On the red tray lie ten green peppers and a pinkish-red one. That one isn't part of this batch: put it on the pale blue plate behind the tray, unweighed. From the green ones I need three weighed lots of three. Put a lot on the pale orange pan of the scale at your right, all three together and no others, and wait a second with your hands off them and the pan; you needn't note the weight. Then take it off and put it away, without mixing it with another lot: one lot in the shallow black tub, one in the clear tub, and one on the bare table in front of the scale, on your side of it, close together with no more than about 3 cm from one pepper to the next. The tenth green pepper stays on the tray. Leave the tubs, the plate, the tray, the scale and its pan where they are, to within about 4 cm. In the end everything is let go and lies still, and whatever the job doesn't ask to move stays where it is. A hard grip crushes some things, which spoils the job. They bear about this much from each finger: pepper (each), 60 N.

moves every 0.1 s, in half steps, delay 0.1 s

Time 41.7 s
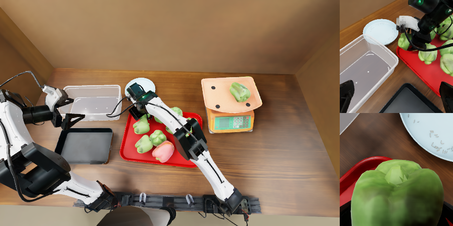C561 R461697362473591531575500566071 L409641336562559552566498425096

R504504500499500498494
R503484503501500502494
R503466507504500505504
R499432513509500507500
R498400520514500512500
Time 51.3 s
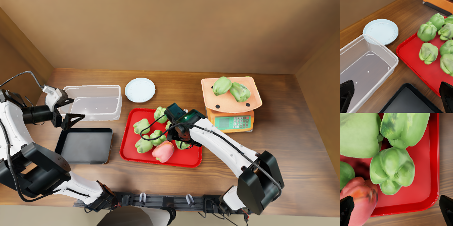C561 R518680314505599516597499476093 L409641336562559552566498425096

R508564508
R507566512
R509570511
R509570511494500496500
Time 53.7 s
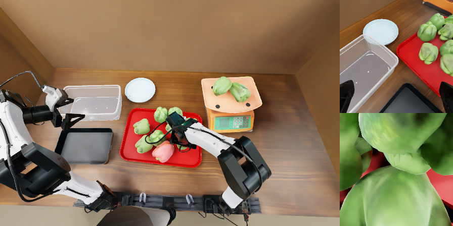C561 R518700318504599516597500477072 L409641336562559552566498425096

R503434497517500508500
R501404497523500514500
R503364507529486516500
R511346511529472512500
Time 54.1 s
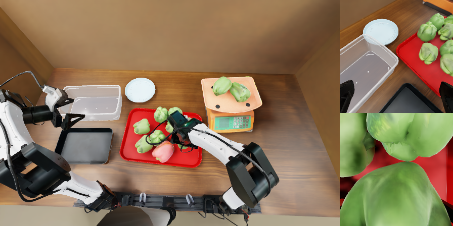C561 R519690316500598521598504478073 L409641336562559552566498425096

R533342538529458507500
R550338566534448508500
R576364587528442499500
R584388597522434491500
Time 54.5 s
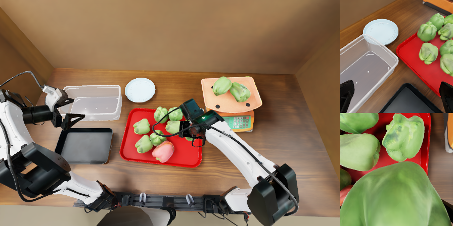C561 R530669324496596529600505495073 L409641336562559552566498425096

R588414606516430487500
R588436610511426485500
R586450611506424484500
R586448616507424486500
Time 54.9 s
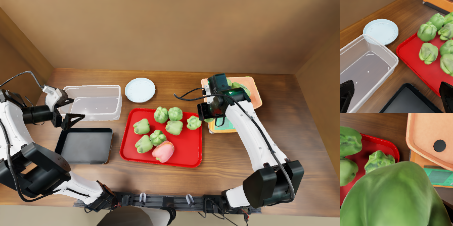C561 R549660342497596529598497522073 L409641336562559552566498425096

R572452609511430489500
R561460598512436493500
R545478575505444496500
R536492565502450499500
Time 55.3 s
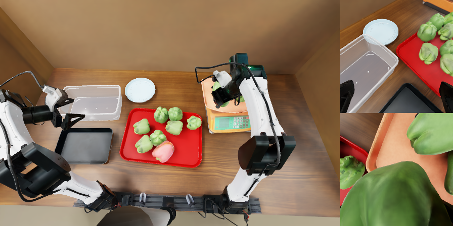C561 R564656358495596526587491548073 L409641336562559552566498425096

R516524537497462503500
R499548513493472505500
R487548499492482508500
R483550496491488508500
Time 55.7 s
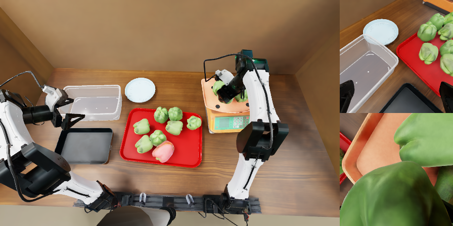C561 R568663362493598519580494560073 L409641336562559552566498425096

R486548502491494508500
R487542505492496508500
R487532505494498507500
R486524504497498508500
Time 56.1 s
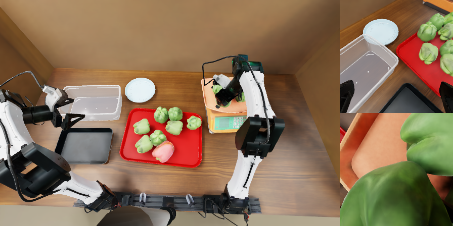C561 R568671362492599512578498562073 L409641336562559552566498425096

R486510504499498507500
R486502504501498508500
R486500504503498507500
R486496504503498507500
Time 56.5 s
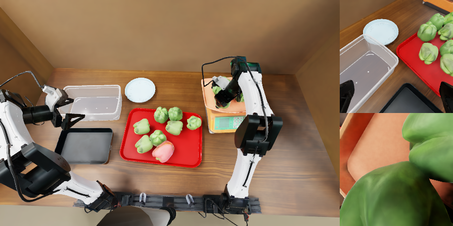C561 R567673362492599511578500562073 L409641336562559552566498425096

R486496504503498507500
R486496504503500507500
R488496503502500506500
R490496502
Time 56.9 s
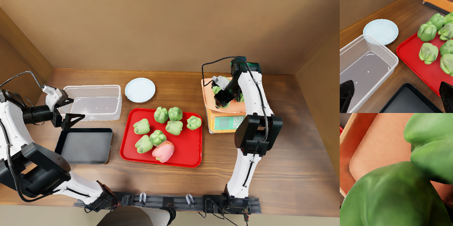C561 R567673362490599511578501563073 L409641336562559552566498425096

R494498500
R496498502
R496498500
hold
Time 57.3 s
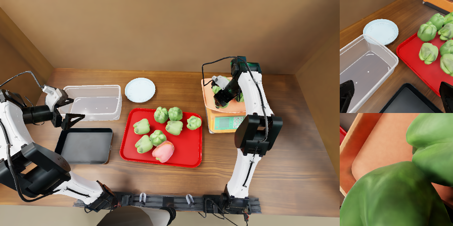C561 R566673362489599511578501563073 L409641336562559552566498425096

hold
R500498500502500499520
R502498499500500500520
R501498497500500500512
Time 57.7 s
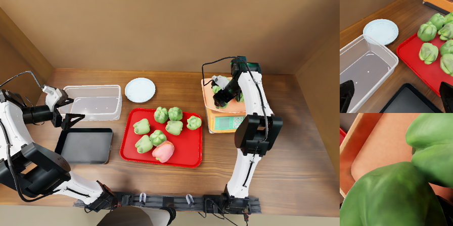C561 R566673363489599512578501563091 L409641336562559552566498425096

R500498496
R500498496
R500498496
R501474497506500500500
R502452499511500500500
R502412499520506500500
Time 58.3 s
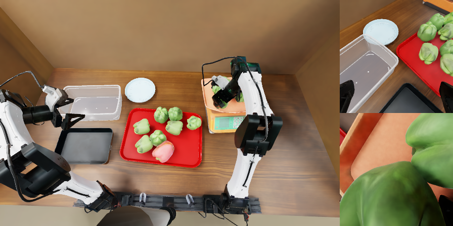C561 R566672363489599513578501563092 L409641336562559552566498425096

R501378502530514500500
R503354503536538504500
R506346498537560510500
R505390481525560513500
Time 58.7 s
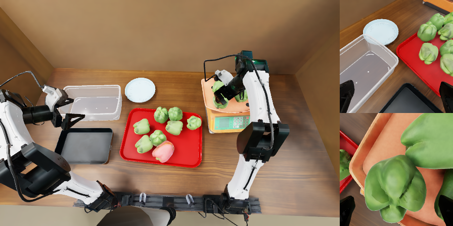C561 R566656361490596526585495552092 L409641336562559552566498425096

R506440467514554512500
R507488465500546511500
R507518471494542511500
R510518487494530507500
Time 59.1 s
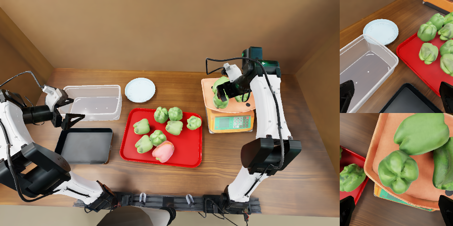C561 R565650356491594532595499530092 L409641336562559552566498425096

R511506495499520503500
R512492502504512498500
R512490502504508498500
R512488502505506496500
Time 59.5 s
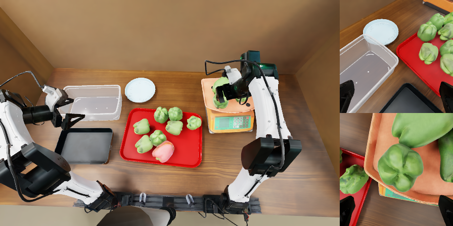C561 R565652355490595530597502524092 L409641336562559552566498425096

R512488502505504496500
R512490502505504496500
R509492501
R509498501
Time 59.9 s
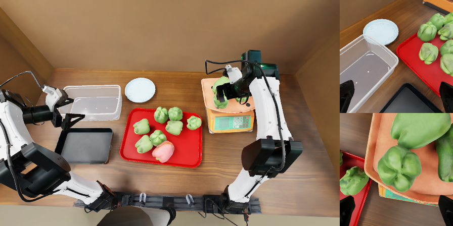C561 R566650355491594532597501522092 L409641336562559552566498425096

R504502500
hold
hold
hold
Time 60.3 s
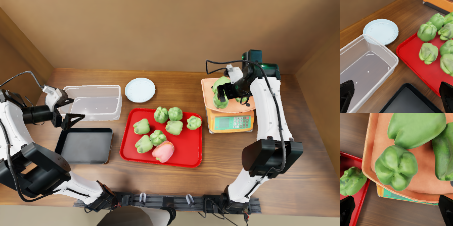C561 R566650355492594532598500522092 L409641336562559552566498425096

hold
hold
hold
hold
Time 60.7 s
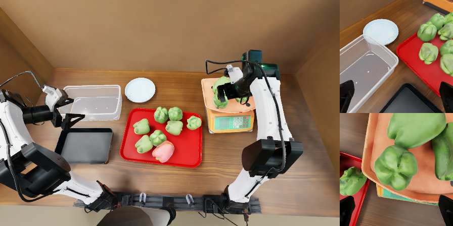C561 R566651355493594532598500522092 L409641336562559552566498425096

hold
hold
hold
hold
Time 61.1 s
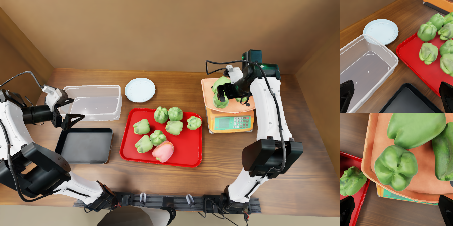C561 R566651355493594532598500522092 L409641336562559552566498425096

hold
hold
R496522506498506501500
R491542510498514501500
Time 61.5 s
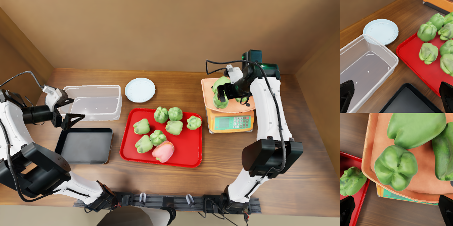C561 R566651356493594533598500521092 L409641336562559552566498425096

R488562514498522501500
R489568515498526501500
R487566516497522499500
R490564517497520499500
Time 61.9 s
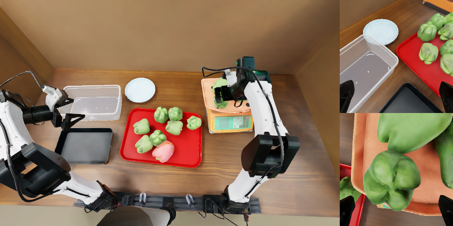C561 R566662359496594534600501510092 L409641336562559552566498425096

R494564518496512500500
R494566516494508500500
R494566518491502499500
R492566517489500500500
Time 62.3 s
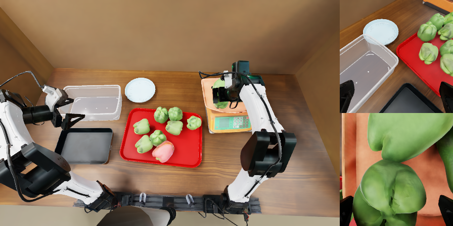C561 R566668362498593537600501504092 L409641336562559552566498425096

R491554510489500500500
R493542505490500498500
R494534500491500499500
R494530500493498499500
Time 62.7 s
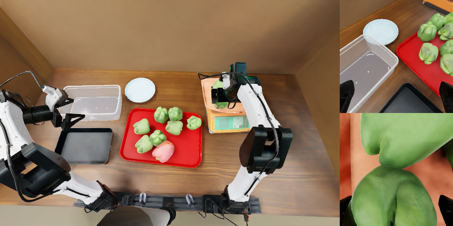C561 R566671364498593536600501504092 L409641336562559552566498425096

R494530500493498499494
R494530500493498499494
R496526500493498499488
R498518501495500498488
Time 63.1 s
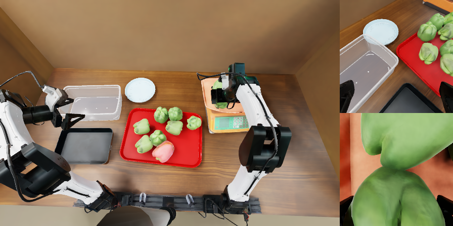C561 R565674364497594534600501504082 L409641336562559552566498425096

R500508500497500499488
R504500500499500498488
R503500501499500498488
R503500501499500498488
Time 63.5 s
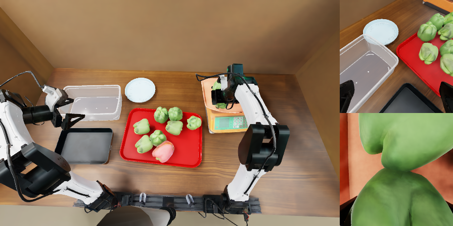C561 R565674364498594533600501505074 L409641336562559552566498425096

R503500501499500498494
R503500501499500498494
R504482500504500498494
R504464500508500499504
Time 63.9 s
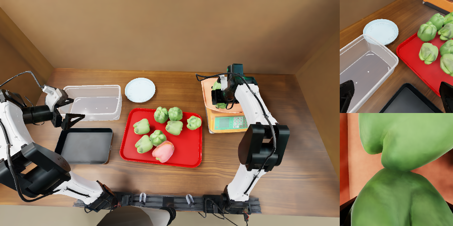C561 R565674364498594533600501505074 L409641336562559552566498425096

R503432503516500497500
R504400505525500498500
R517362480538498497500
R528324458550496496500
R551340420552492493500
R576382396543490493500
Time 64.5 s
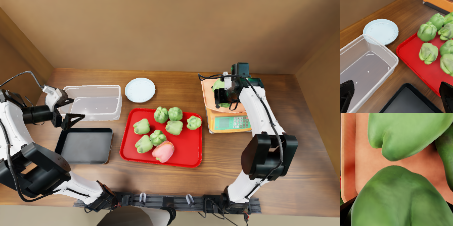C561 R569659358501588547600496504074 L409641336562559552566498425096

R586450375525488492500
R580490371516482491500
R568514373511478491500
R562518380511474489500
